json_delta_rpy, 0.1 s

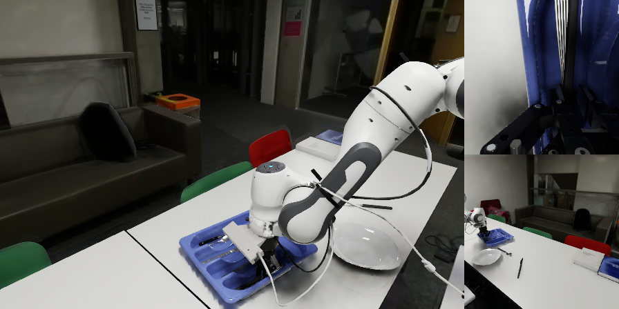R 552 259 20, -1 0 -100, 97 -26 -1, 21. Camera 205 782 668, 61 -68 -41, -73 -68 3

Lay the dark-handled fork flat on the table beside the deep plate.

{"arm": {"position": {"x": -0.5, "y": 0.2, "z": 0.0}}}
